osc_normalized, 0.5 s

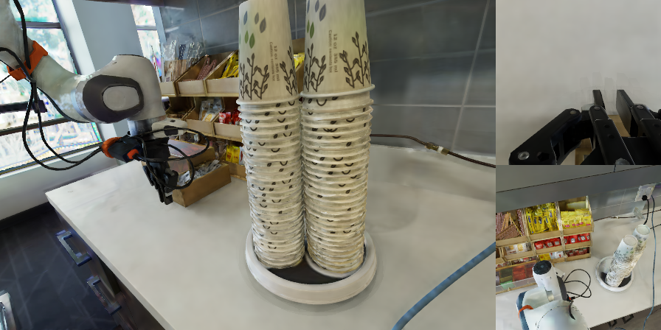R 457 58 37, -2 0 -100, 0 100 0, 20. Camera 201 -502 341, 67 64 -38, 65 -75 -11

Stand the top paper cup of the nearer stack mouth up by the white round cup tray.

[0.121, 0.008, 0.003, 0.000, 0.000, 0.000, 0.54]
